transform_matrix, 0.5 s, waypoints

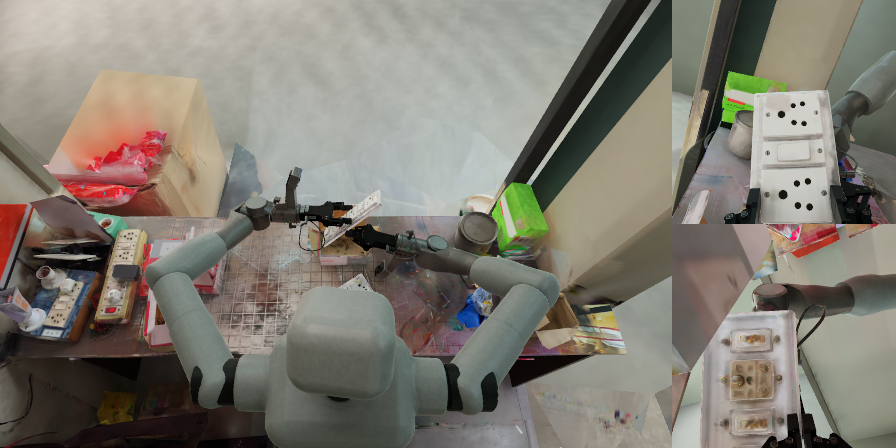R 438 -16 180, 14 97 20, -93 6 36, 2. L 487 -14 200, -4 -100 5, -93 5 36, 56. Camera -122 2 1182, 51 2 -86, 2 -100 0
right matrix: -0.335 -0.931 0.141 0.438 0.233 0.063 0.970 -0.016 -0.913 0.358 0.196 0.180; gripper: 0.002
left matrix: 0.365 -0.930 -0.039 0.487 0.028 0.053 -0.998 -0.014 0.931 0.363 0.046 0.200; gripper: 0.056

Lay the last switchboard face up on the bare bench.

right matrix: -0.335 -0.932 0.140 0.436 0.232 0.063 0.971 -0.021 -0.913 0.357 0.195 0.182; gripper: 0.017
left matrix: 0.364 -0.931 -0.040 0.487 0.029 0.054 -0.998 -0.013 0.931 0.362 0.047 0.202; gripper: 0.040
